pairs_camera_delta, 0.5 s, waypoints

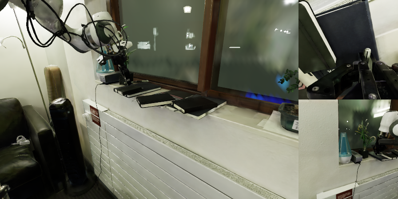R -110 -91 864, 31 84 45, -37 -33 87, 9. Camera 250, -2 -94 -34

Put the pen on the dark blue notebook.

position x=+6 y=-7 z=+0 rotation rx=-0.2 ry=+2.2 rz=-1.2 grip=-9
